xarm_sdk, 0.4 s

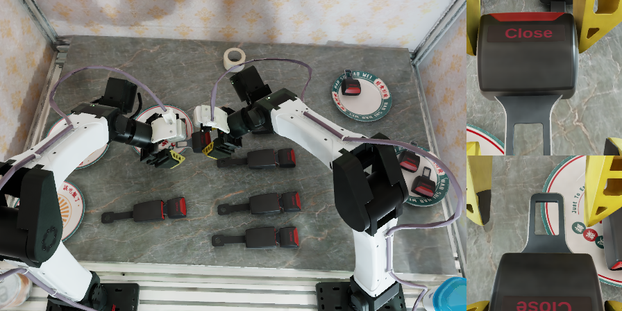R 360 56 105, -9 76 -64, 99 12 0, 53. L 348 121 100, 7 -73 -68, -99 -10 1, 61. Camera 3 8 839, 40 -2 -92, -1 -100 2
right.set_servo_cartesian([360.1, 55.7, 105.2, 179.9, -50.1, 97.2])
right.set_gripper_position(479)
left.set_servo_cartesian([347.8, 121.4, 100.5, 179.1, -47.2, -83.5])
left.set_gripper_position(547)

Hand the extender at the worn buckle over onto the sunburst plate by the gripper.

right.set_servo_cartesian([360.1, 55.7, 105.2, 179.8, -50.1, 97.4])
right.set_gripper_position(109)
left.set_servo_cartesian([351.2, 120.3, 102.1, 180.0, -46.6, -83.5])
left.set_gripper_position(537)
